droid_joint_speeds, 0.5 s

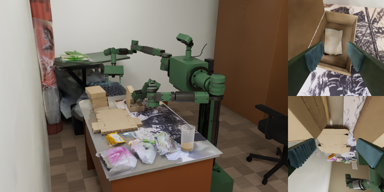R joints 7 27 3 -98 113 77 130, 453 -373 214, 12 47 -88, -99 10 -8, 86. L joints 1 112 12 -91 -62 46 -44, 285 -276 77, 9 -64 -76, -99 -13 0, 49. Camera 944 1676 876, -32 -88 -34, -94 34 0

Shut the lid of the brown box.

[0.00, 0.00, 0.00, 0.00, 0.00, 0.00, 0.00, 0.00, 0.06, -0.17, 0.00, -0.19, 0.17, 0.01, -0.06, 0.45]
